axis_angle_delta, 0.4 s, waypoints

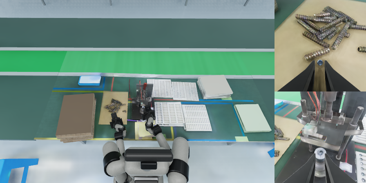R 442 -15 128, 89 29 -35, 31 -95 1, 15. L 402 243 21, 81 30 -51, 35 -94 0, 16. Camera -93 40 1238, 53 1 -85, 1 -100 0

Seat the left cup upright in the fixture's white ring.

right position: 1.7 0.4 -1.0; rotation: -0.08 0.99 -0.11 0.1; gripper: 1.6
left position: 0.9 0.3 -1.2; rotation: 0.20 -0.97 -0.13 0.5; gripper: 1.6
